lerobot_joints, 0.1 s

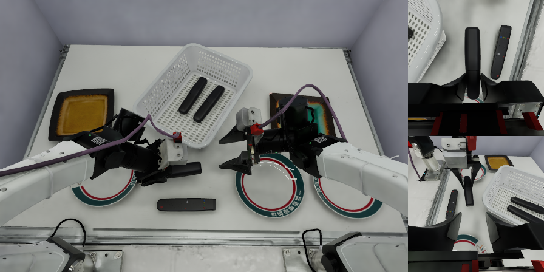R joints 21 84 38 10 -62 -34, 254 -53 139, 2 96 -28, 100 -2 2, 61. L joints -28 83 44 -25 31 48, 230 106 70, 8 -63 -77, -99 -12 0, 35. Camera 1 5 707, 47 -1 -88, -2 -100 1
{"right_j1.pos": 21.4, "right_j2.pos": 84.4, "right_j3.pos": 38.3, "right_j4.pos": 10.4, "right_j5.pos": -62.4, "right_j6.pos": -34.1, "right_grip.pos": 71, "left_j1.pos": -27.8, "left_j2.pos": 83.3, "left_j3.pos": 44.0, "left_j4.pos": -25.3, "left_j5.pos": 31.2, "left_j6.pos": 47.6, "left_grip.pos": 41}

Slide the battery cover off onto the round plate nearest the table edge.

{"right_j1.pos": 27.4, "right_j2.pos": 86.0, "right_j3.pos": 34.1, "right_j4.pos": 25.9, "right_j5.pos": -53.8, "right_j6.pos": -25.5, "right_grip.pos": 71, "left_j1.pos": -30.6, "left_j2.pos": 90.7, "left_j3.pos": 53.7, "left_j4.pos": -29.5, "left_j5.pos": 34.4, "left_j6.pos": 53.3, "left_grip.pos": 0}
